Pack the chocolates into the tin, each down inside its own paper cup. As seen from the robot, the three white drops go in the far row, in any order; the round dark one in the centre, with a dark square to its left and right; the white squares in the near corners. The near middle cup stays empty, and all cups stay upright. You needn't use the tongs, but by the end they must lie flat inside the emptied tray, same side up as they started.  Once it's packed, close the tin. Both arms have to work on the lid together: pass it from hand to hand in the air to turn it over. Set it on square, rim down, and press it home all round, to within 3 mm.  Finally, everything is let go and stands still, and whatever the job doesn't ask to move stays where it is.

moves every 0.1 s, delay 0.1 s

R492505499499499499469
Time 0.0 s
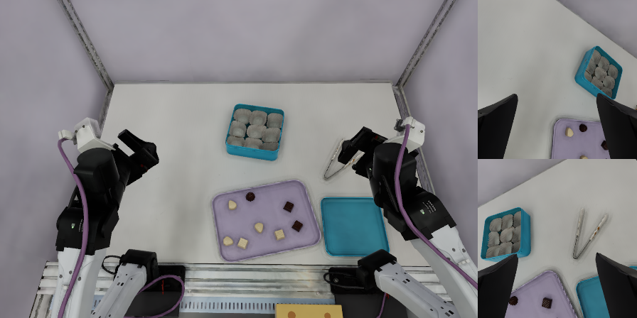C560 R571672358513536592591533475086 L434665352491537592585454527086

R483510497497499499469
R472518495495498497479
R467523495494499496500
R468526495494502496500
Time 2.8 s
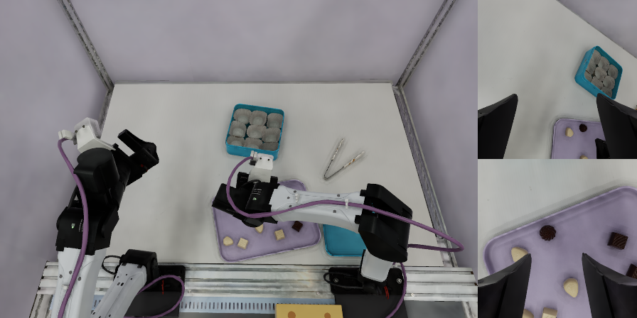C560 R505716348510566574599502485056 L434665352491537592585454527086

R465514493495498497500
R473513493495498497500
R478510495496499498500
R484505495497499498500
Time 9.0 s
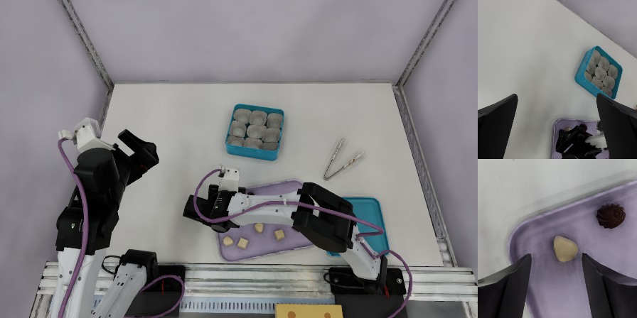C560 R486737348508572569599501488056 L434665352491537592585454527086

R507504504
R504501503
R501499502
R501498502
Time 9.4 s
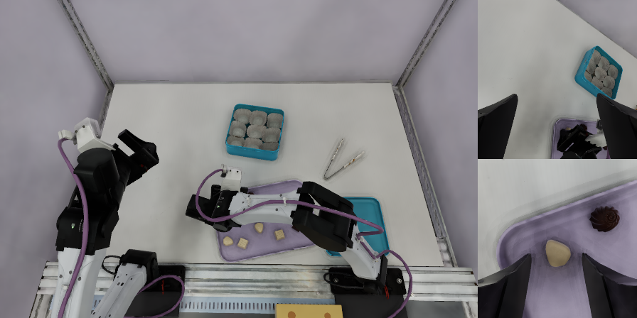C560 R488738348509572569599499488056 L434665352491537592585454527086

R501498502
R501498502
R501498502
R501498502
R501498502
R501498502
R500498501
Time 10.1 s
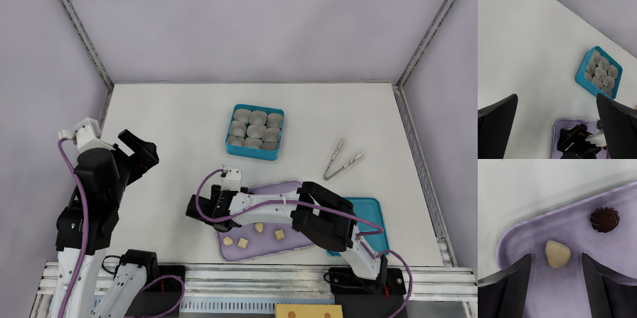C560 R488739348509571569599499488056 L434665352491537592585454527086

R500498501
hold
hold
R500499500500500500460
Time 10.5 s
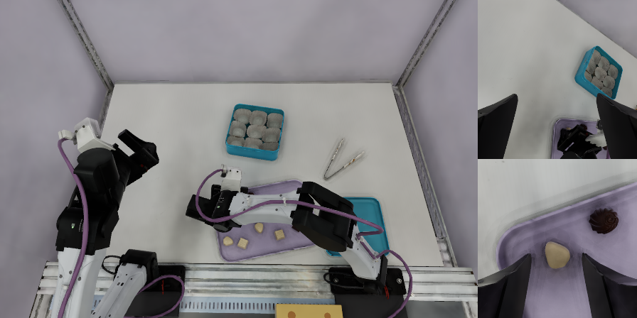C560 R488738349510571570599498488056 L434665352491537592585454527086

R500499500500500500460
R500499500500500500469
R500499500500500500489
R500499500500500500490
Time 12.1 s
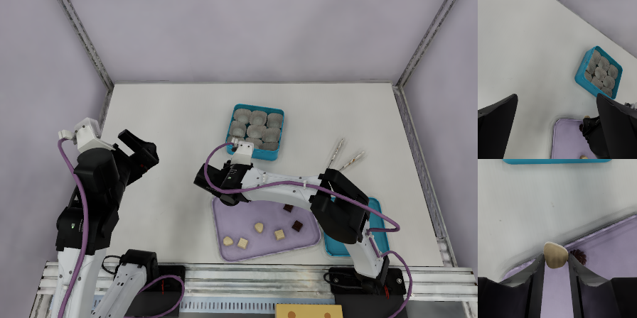C560 R497725363516570570598497480025 L434665352491537592585454527086

R510472531502502502490
R512470538503503503490
R510474531502503503490
R510477532502503503490
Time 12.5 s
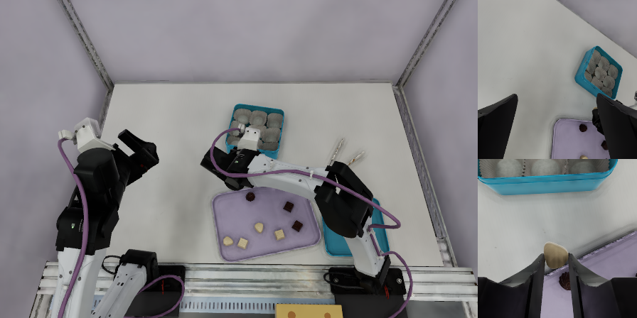C560 R502722372520569569597495476025 L434665352491537592585454527086

R508477533503502503490
R510479537503503503490
R507484530502502503490
R509488534502503503490
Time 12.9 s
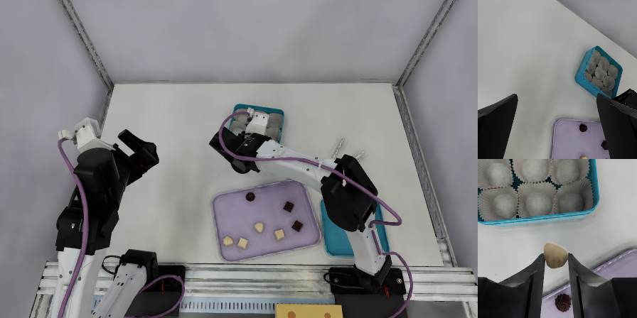C560 R508717382524568570596496471025 L434665352491537592585454527086

R508492536501503502490
R509493541501503502490
R504493533501501502490
R508494533501502502490
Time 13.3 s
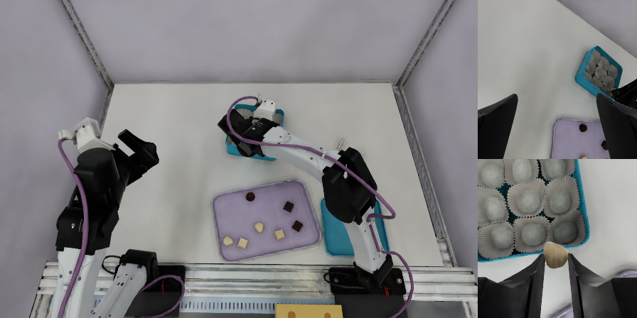C560 R513715393528567569594496466025 L434665352491537592585454527086

R508495535501502503490
R508495541502503503490
R504497533501501503490
R507499534501502503490
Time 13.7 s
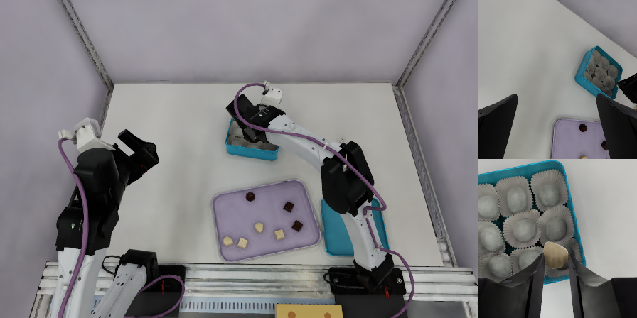C560 R519714404532565568592496461025 L434665352491537592585454527086

R508500535501502503490
R507500537502502504490
R506503535501502503490
R505504530501501503490
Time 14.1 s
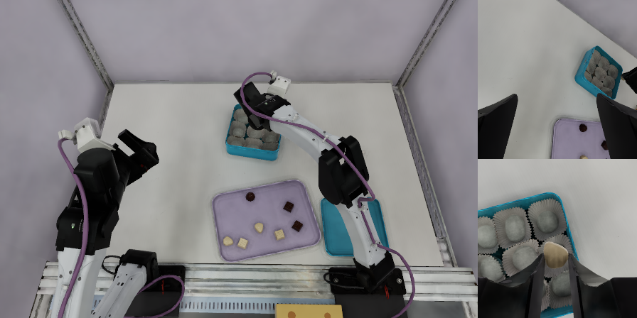C560 R524715414536564568590496456025 L434665352491537592585454527086

R500503526501501503490
R498502519500500503490
R495502516500499503490
R493503512500498503490
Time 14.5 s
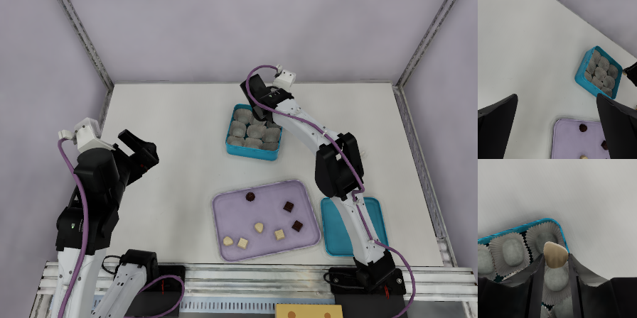C560 R528717422539564567588496452025 L434665352491537592585454527086

R492505510500498503490
R492505510500498504490
R491504511500498504490
R490504510501497504490
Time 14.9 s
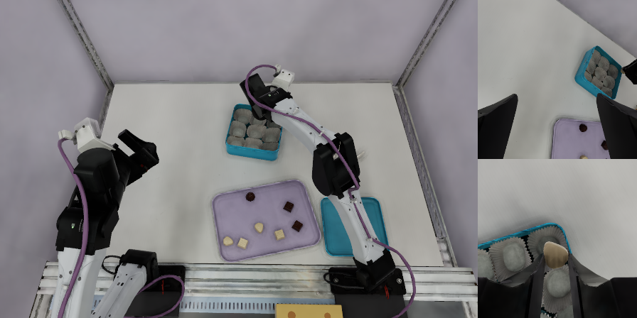C560 R528719424539564567588495453025 L434665352491537592585454527086

R490503510501498504490
R491502507501498504490
R490501507501498505490
R491500505501498505490
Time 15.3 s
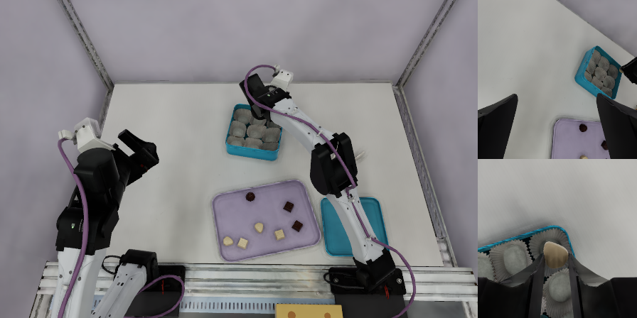C560 R527721426539564566588495453025 L434665352491537592585454527086

R491498505501498505490
R491498505501498505490
R491498505501498505490
R491498505501498505490
R491498505501498505490
R491498505501498505490
R493498504501498504490
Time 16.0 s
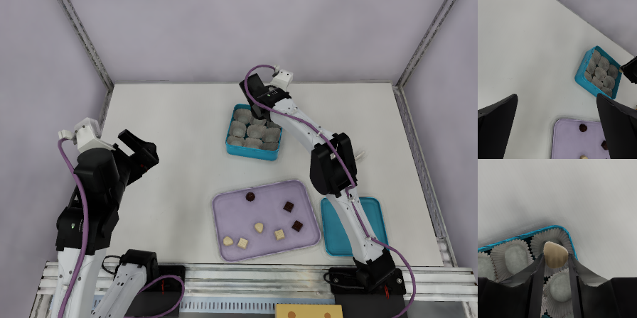C560 R527721426538564567588496454025 L434665352491537592585454527086

R495499503501499503490
R496500502
R497500502
R497500502
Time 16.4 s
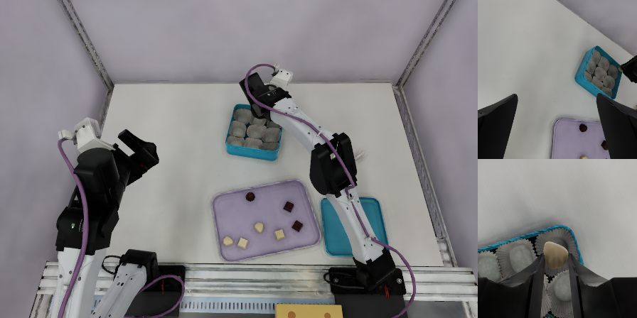C560 R526721426536565567589497454025 L434665352491537592585454527086

R497500502
R497499502
R497499502
R497499502
R497499501
R498500501
R498499501
R498499501
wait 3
R500506502
R501513502
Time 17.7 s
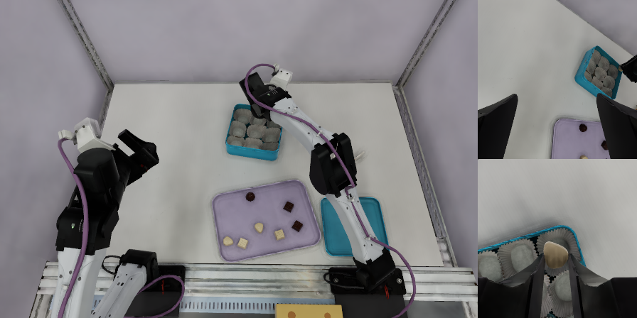C560 R525721427536565567589498454025 L434665352491537592585454527086

R502520502
R503525500
R502522499
R501515499
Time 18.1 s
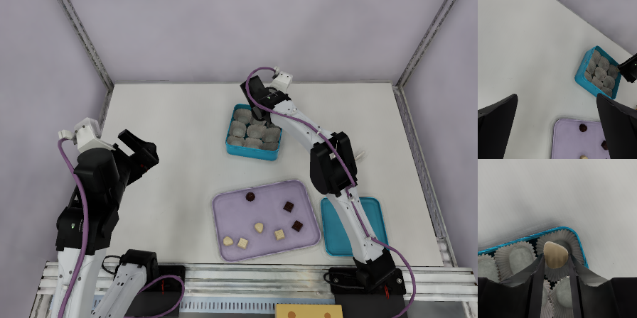C560 R526725428535564568589500454025 L434665352491537592585454527086

R501515498
R501515498
R501516498
R502517497
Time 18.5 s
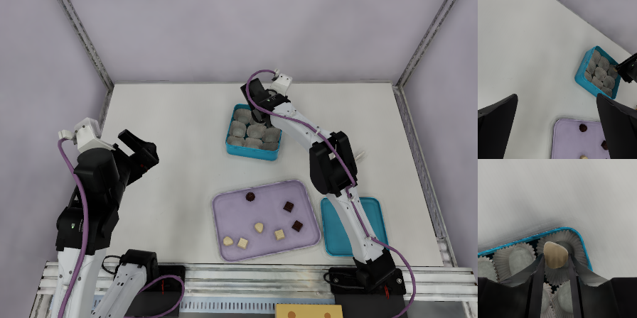C560 R525727428535564569589501454025 L434665352491537592585454527086

R502517496
R503518495497499498490
R503516496497499498490
R503514496
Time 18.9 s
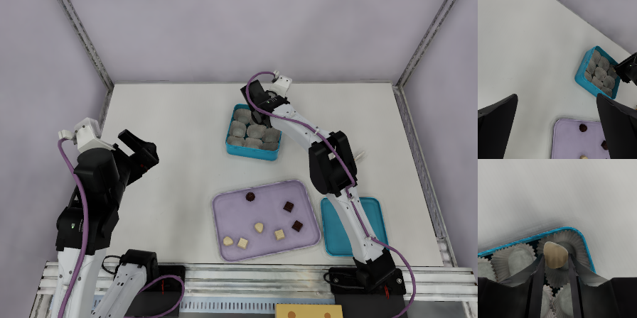C560 R525729428534564569589501454025 L434665352491537592585454527086

R503512496
R503512495
R503511495
R503510495
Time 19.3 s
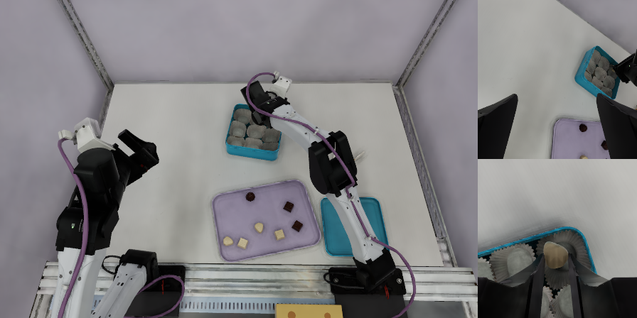C560 R525730428534564569589501455025 L434665352491537592585454527086

R502507497
R502506497
R502507497
R502506497
R502506497
R502507497
R502506497
R502507497
R502507497
R502506497
R502506497
R502506497
R502506497
R502506497
R502506497
R502506497
R501504498
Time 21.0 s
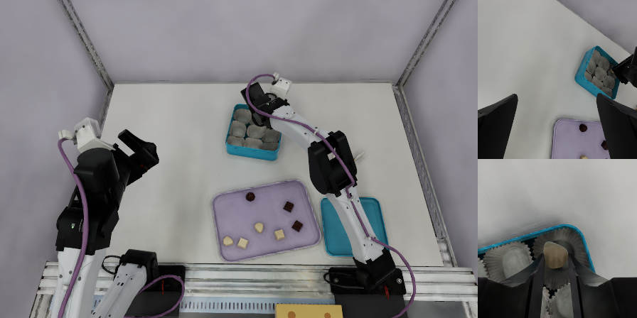C560 R526731428535565568589500455025 L434665352491537592585454527086

R501502499
hold
hold
R500500500500500500514
